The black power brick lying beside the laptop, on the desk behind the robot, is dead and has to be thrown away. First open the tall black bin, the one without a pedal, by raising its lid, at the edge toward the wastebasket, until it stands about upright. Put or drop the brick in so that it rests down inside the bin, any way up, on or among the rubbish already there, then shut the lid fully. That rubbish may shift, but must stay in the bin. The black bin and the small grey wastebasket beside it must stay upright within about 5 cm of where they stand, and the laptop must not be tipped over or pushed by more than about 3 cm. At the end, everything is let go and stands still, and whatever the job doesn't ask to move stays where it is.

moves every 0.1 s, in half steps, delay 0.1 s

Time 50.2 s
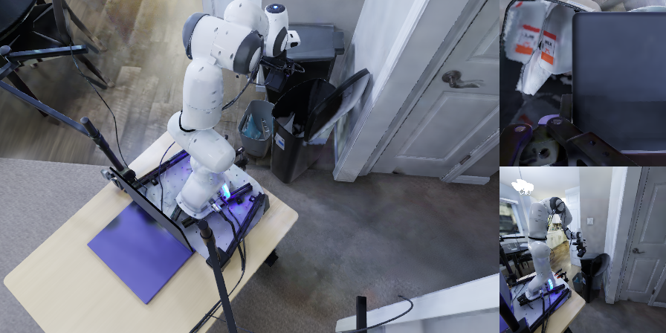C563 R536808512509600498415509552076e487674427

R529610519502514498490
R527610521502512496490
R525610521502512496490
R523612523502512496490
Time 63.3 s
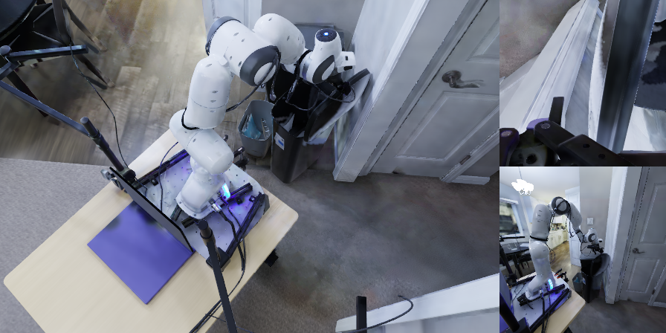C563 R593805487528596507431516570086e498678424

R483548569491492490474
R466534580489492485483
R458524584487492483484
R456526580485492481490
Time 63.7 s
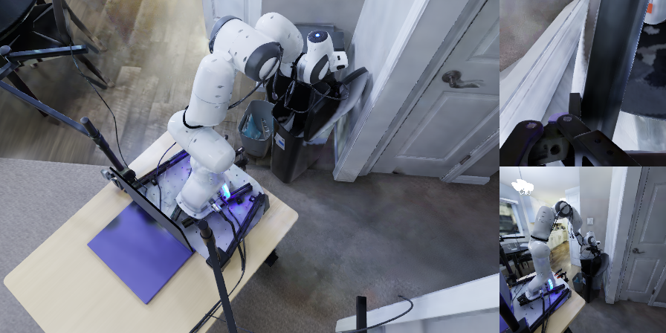C563 R588812495531595505428520566062e499681431

R458530576483492479500
R462534572483492479500
R466540570481492479500
R469544569481492477500
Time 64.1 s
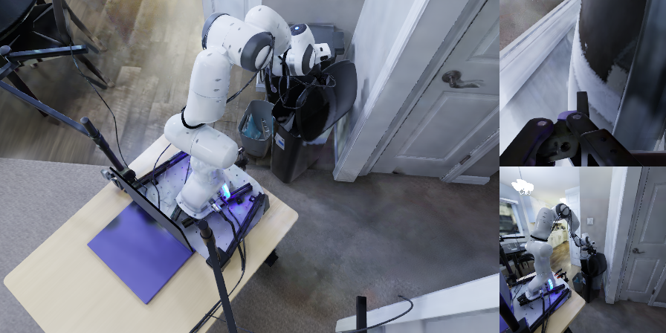C563 R578816507537593502425529560056e494684439

R473546567479492477500
R475550563479492475500
R477554563479492475500
R481556563479492473500
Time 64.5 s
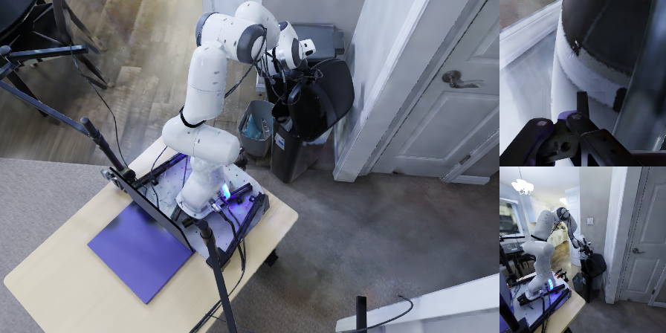C563 R569823516544590498424538553056e489689448

R485560561479490473507
R489564560479490471507
R491566560480490469505
R495570558480488467516
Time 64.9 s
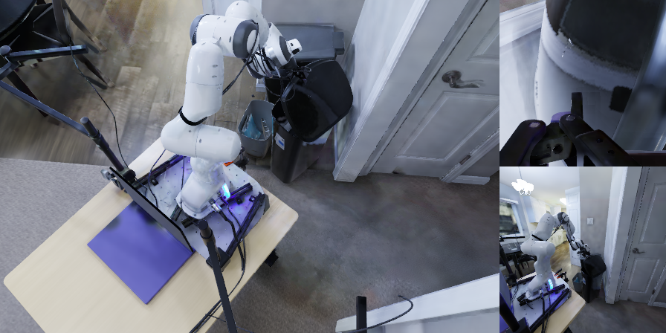C563 R561833524551586494424548544063e484697458

R499572558480488467517
R501574558480486467514
R505576556480486467513
R507578554482486465507
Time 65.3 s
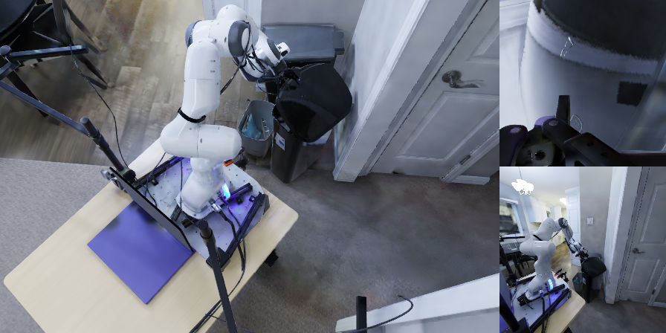C563 R556845530559580489426558534081e478709466

R509580553482486465505
R510582551484484465500
R512582547484484465500
R514580545486484465500
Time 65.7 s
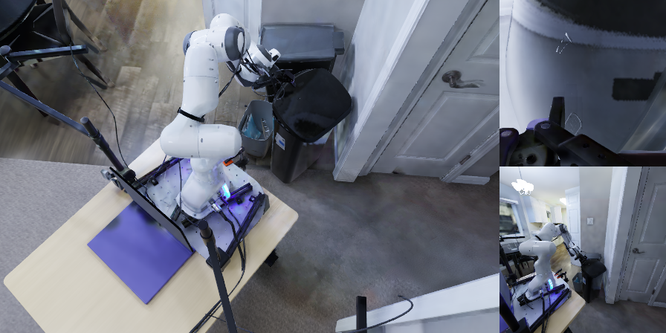C563 R552858534566574487430567523087e474723473

R516568541487486469500
R516554539491488472500
R514540537493490474500
R514530535495490476500
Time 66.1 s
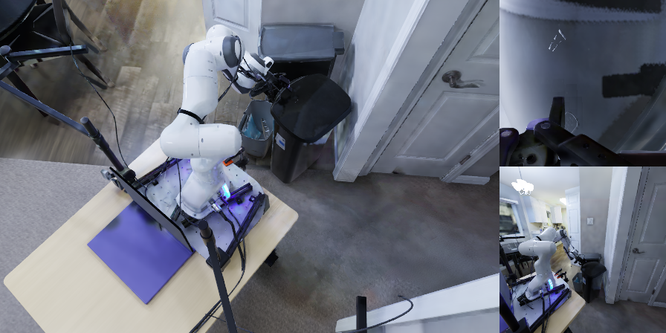C563 R550871536572568485434574514087e471737476

R504516536497492476500
R496506536497492478500
R482484535499494480500
R470468533501494482500
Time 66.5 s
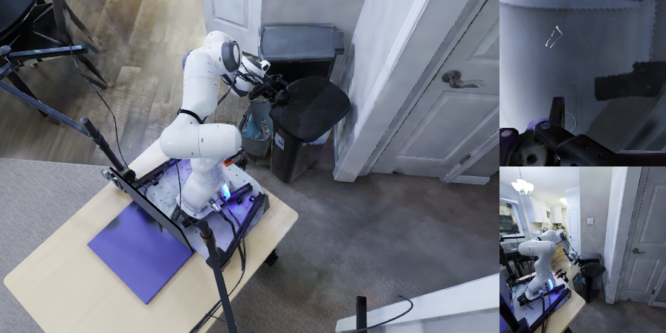C563 R549876537575564485436577510087e469744477

R459452526503496484500
R451440520503498486500
R430410505503500488500
R411386488500500490500
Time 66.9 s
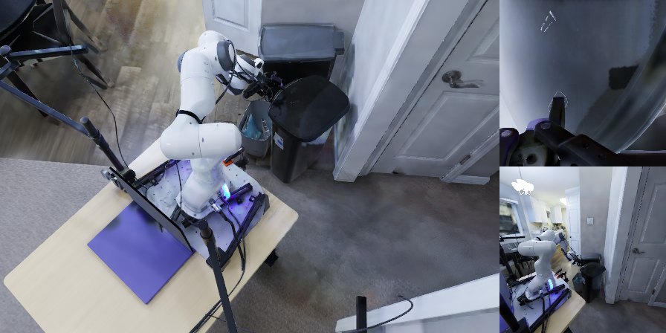C563 R542874541577562487438578508087e464743477

R407380477500502490500
R413386472500502492500
R441414471500502492500
R471444475500502494500
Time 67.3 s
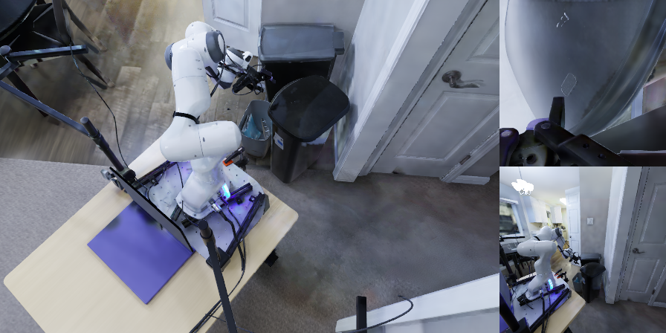C563 R529861541578561488439579508087e457732475

R495464480500502494500
R505476486502502492500
R506480494502502492500
R506478500502500492500
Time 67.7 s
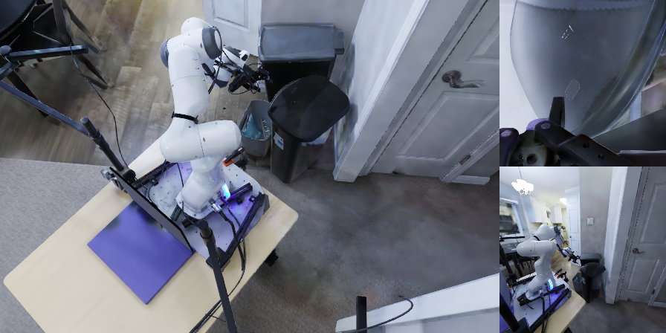C563 R527858538578561487439579508087e454727474

R504478502502500492500
R502482504
R498488502
R496494500
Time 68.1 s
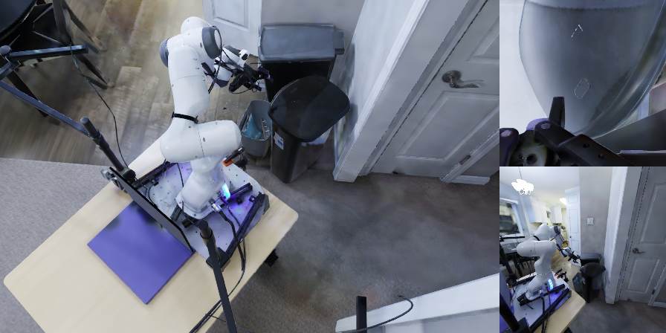C563 R528856538580559487442581509087e454726474

hold
hold
hold
R504502500
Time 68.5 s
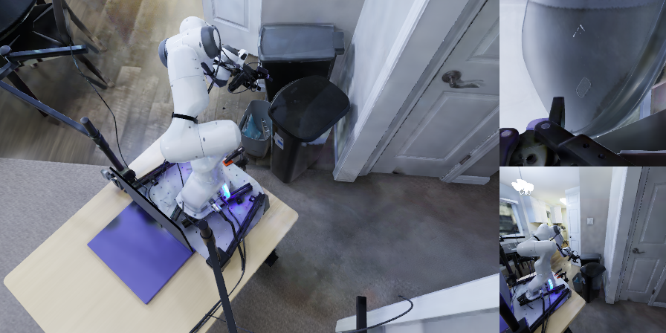C563 R527855538580558487442581509087e454725474

R504502502
R504502502
R504502502
R504502502
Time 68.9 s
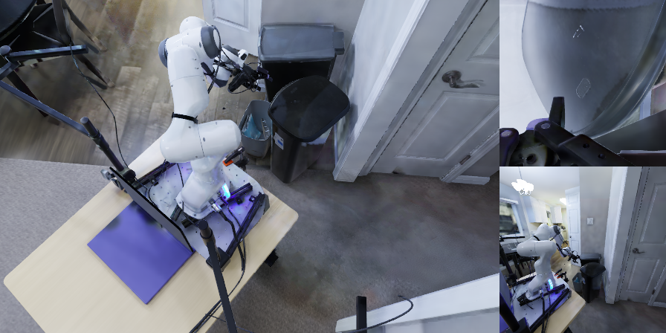C563 R527855538580558487442581509087e454725474

R504502502
R502502502
hold
R500504502
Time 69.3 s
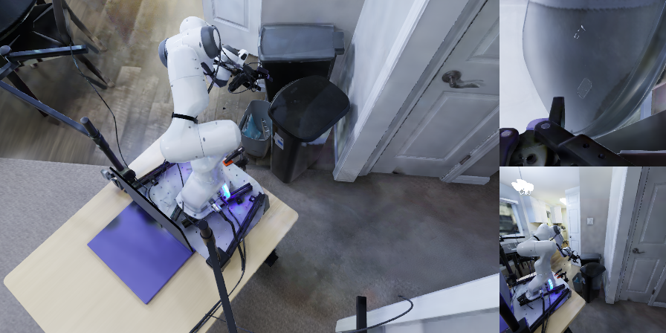C563 R527855538580558487442581509087e454725474

R500504502
R500504502
R500504502
R500504502
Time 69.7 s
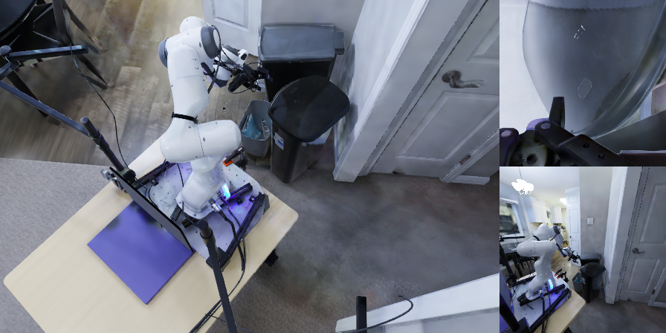C563 R527855538580558487442581509087e454725474

R500504502
R500504502
R500502502
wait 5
R500502504
done
